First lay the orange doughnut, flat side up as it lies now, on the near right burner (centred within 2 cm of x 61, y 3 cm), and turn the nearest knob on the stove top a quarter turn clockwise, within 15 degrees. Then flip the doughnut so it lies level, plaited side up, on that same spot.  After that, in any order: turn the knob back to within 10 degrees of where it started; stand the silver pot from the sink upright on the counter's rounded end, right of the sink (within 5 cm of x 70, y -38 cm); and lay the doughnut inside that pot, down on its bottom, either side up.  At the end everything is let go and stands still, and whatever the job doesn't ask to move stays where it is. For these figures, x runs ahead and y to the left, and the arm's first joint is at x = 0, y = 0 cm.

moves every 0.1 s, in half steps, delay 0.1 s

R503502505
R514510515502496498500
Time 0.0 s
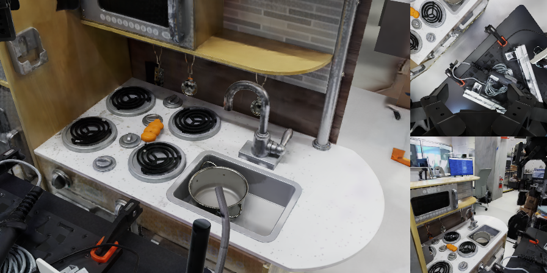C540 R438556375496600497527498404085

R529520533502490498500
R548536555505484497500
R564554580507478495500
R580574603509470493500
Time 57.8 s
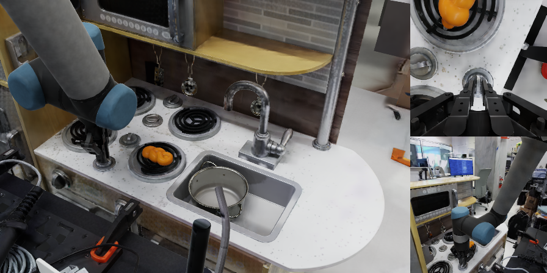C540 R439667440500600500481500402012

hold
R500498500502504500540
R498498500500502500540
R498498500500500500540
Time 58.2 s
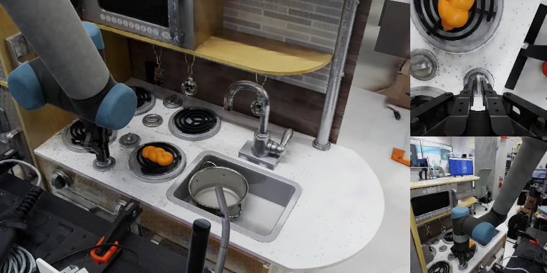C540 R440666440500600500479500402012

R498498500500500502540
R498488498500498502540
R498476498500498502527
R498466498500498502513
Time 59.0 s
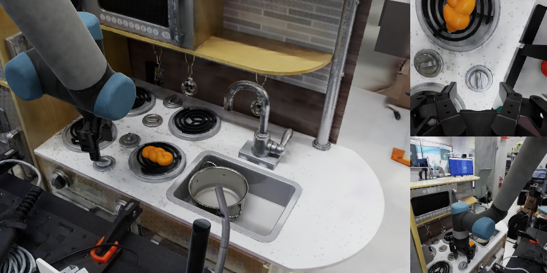C540 R440660440500600500478500402062

R498478498
R498488498
R498496498
hold
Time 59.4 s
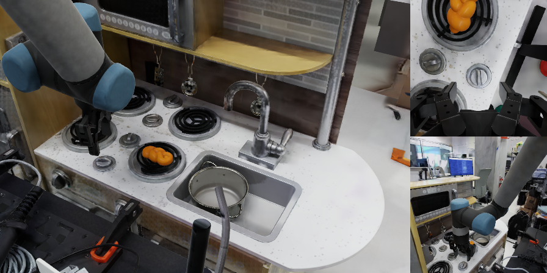C540 R440657440500600500479500402062

hold
hold
hold
hold
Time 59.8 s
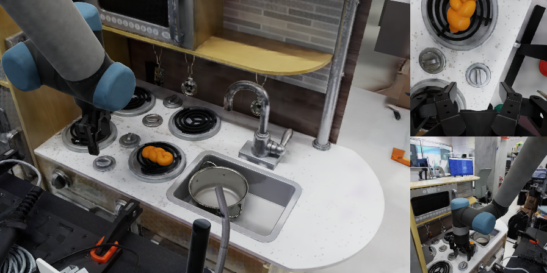C540 R439657440499600500479500402062

R560498506500522498500
R676488505500560498500
R737482500498578498500
R713484498498570498500
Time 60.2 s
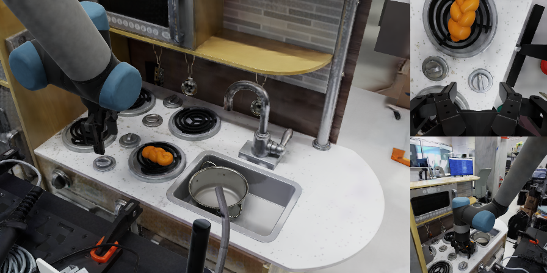C540 R450656441499600501467500406062

R655490494498550498500
R592494493498530498500
R548500494498514498500
R525502496498508498500
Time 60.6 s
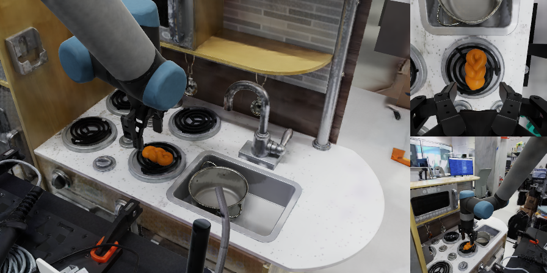C540 R468654441499600501449500414062

R514504498
R509504497
R504502499
hold
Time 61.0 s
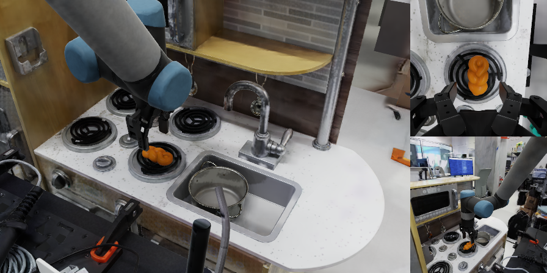C540 R470654440500600500447500415062

hold
hold
R496500501
R496500501
R496500501
R496500501
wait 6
R500508500
R500514500
R500520500500502502500
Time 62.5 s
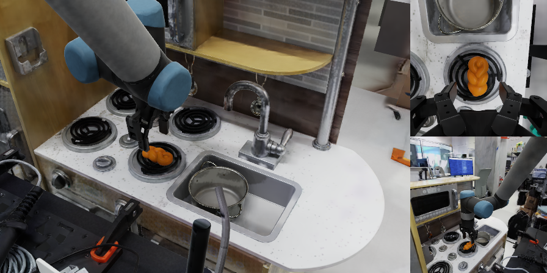C540 R470655440501600500447500415062

R500526500500504502500
R500526500
R502526500
R504522503502504500500
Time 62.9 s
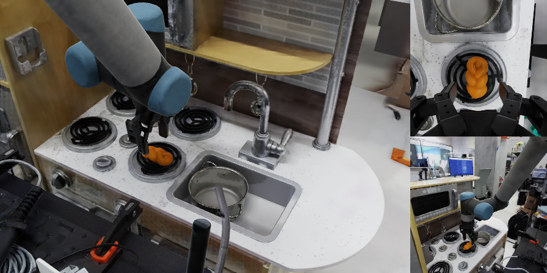C540 R469658440500600500446500416062

R504520503
R504518503502504500500
R504518503
R504516501
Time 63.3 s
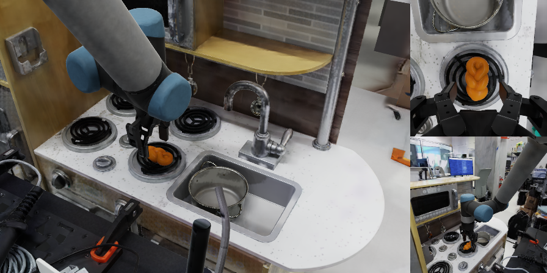C540 R469660440500600500446500416062

R504516501500504500500
R504514501
R506512501
R506510501
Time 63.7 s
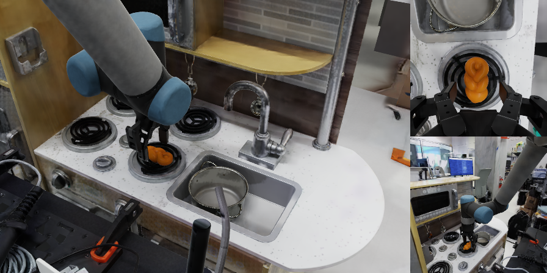C540 R469662440500600500445500417062

R506510501
R506510501
R506510501500504500500
R506510501
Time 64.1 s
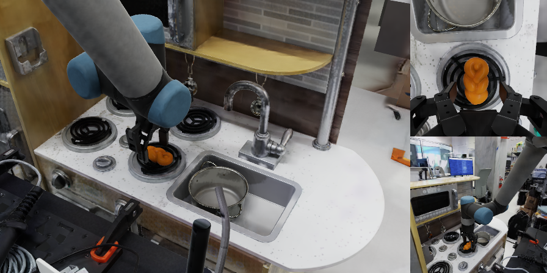C540 R469663440500600500444500417062

R506508501
R506508503
R508508503
R508508503
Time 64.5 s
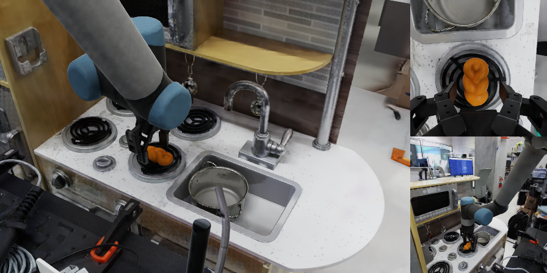C540 R469664440500600500444500417062

R508508501
R506506501
R506504501
R506502501
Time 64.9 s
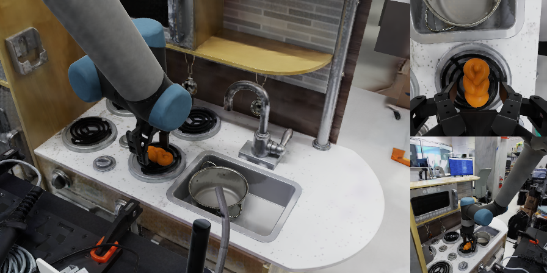C540 R469664440500600500444500417062

R506502501
R506502501
R506500501
hold
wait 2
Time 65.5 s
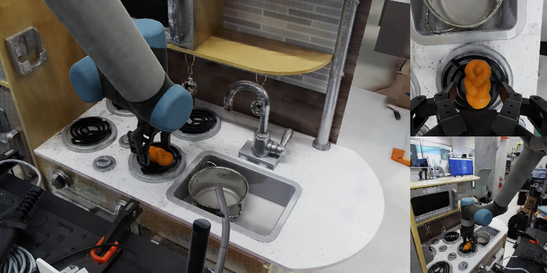C540 R470665440500600500443500418062

hold
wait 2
R498500500500502500460
R498500500500502500460
R498500500500500500460
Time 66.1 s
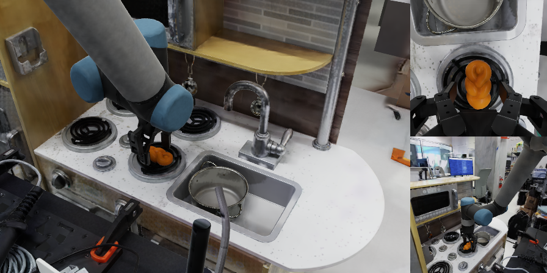C540 R470665440500600500443500418062

hold
R498500500500500500460
R498500500500500500461
R498498500500500500464
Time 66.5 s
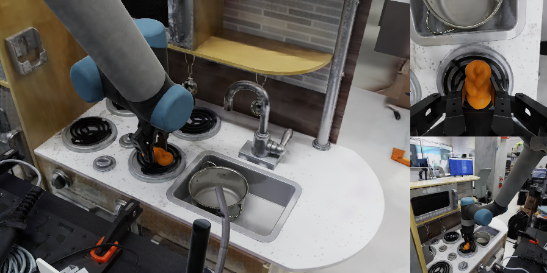C540 R470665440500600500443500418035

R498498500500500500465
R498498500500500500465
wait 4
R500488498
R501476496
R503464496
R505454497
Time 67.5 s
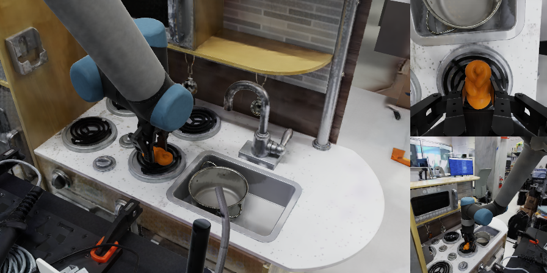C540 R470663440500600500442500418035

R505456497
R505466497
R504476499
R502484498
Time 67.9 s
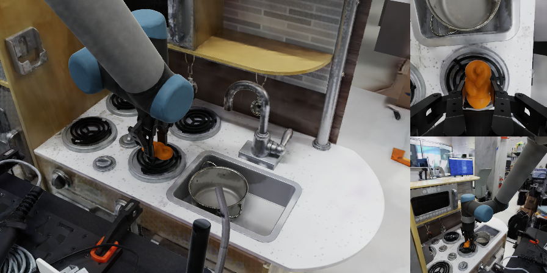C540 R470659440500600500442500418035

R502490498
R502492498
R502492500
R502494500
